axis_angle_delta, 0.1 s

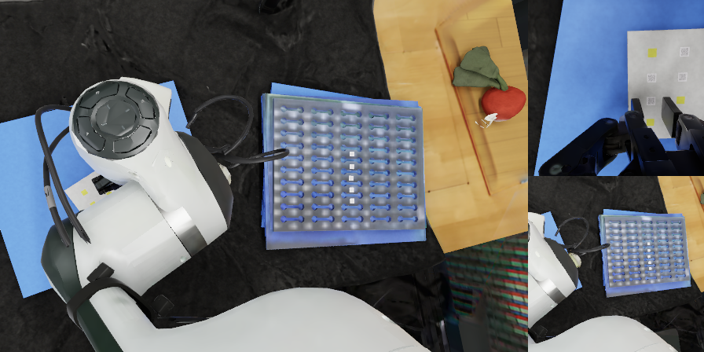R 510 270 41, 0 0 -100, -63 77 0, 21. Camera 448 238 720, 10 -25 -96, 5 -96 26

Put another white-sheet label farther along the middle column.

position: 0.0 0.1 -0.2; rotation: 0.72 0.64 0.26 0.2; gripper: 2.1
